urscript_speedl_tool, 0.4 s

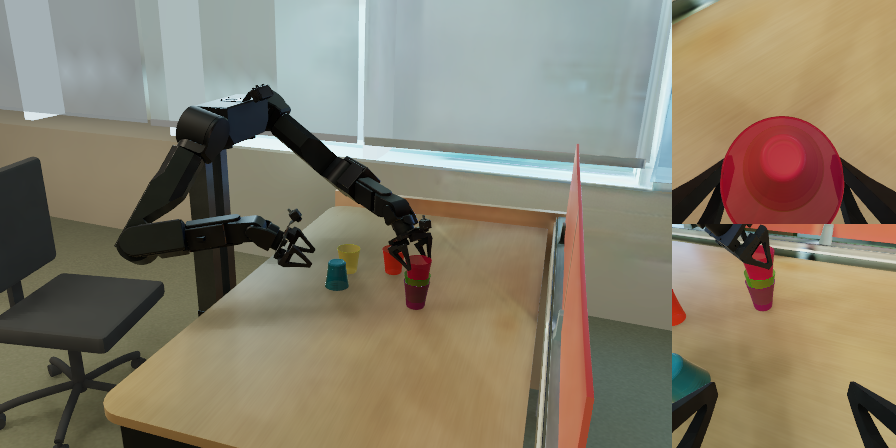R -75 663 1554, 88 47 -5, -5 0 -100, 99. L 238 703 1595, 35 80 -48, -81 0 -59, 75. Camera 843, 0 34 94, 100 0 0

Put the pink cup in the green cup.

speedl(in_tool([0.000, 0.000, 0.000, 0.00, 0.00, 0.00]), a=5) # right
rq_move(1) # right
speedl(in_tool([-0.004, 0.002, 0.011, 0.01, -0.01, 0.01]), a=5) # left
rq_move(4) # left
